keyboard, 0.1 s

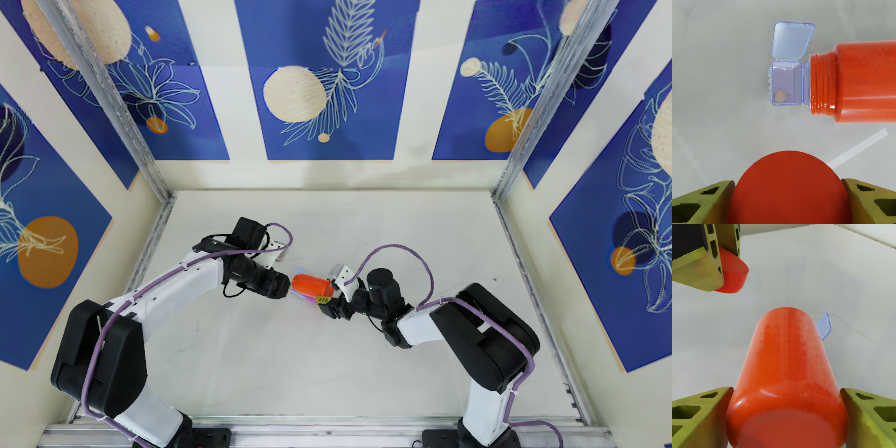R -37 771 406, -84 32 44, 47 0 88, 52. L -164 754 409, 31 92 23, 88 -18 -45, 50. Camera 860, -1 78 63, 100 1 0

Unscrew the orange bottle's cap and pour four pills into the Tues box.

R> x10 L> x11
